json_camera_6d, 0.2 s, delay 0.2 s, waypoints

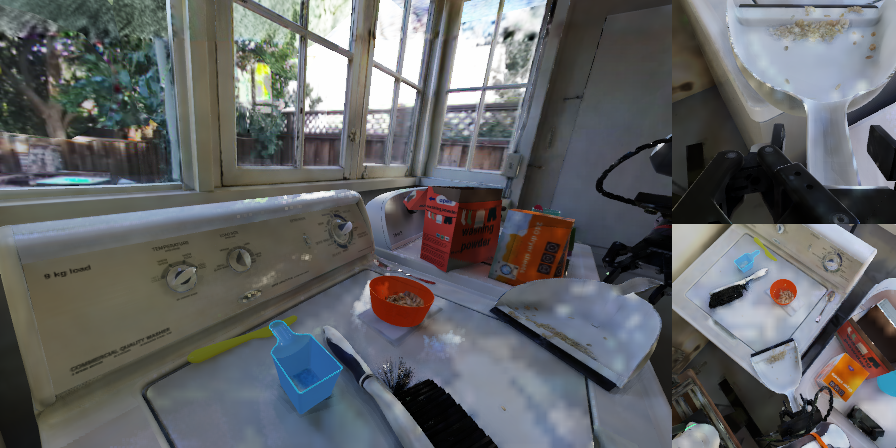R 576 130 528, -73 68 -8, -35 -27 90, 64. Camera 339, 7 -96 -27
{"arm": {"position": [0.576, 0.130, 0.528], "rotation": [-0.584, -0.684, -0.437, -0.350, -0.274, 0.896], "gripper": 0.064}}

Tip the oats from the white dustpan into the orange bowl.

{"arm": {"position": [0.578, 0.129, 0.528], "rotation": [-0.598, -0.672, -0.437, -0.349, -0.272, 0.897], "gripper": 0.010}}
